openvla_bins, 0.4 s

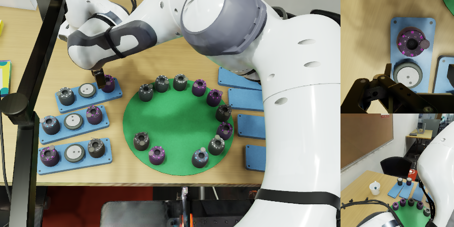R -240 -120 980, -7 50 86, 38 81 -44, 81. Camera 877, 9 -53 -84

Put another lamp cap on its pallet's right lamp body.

113 132 130 128 126 125 237
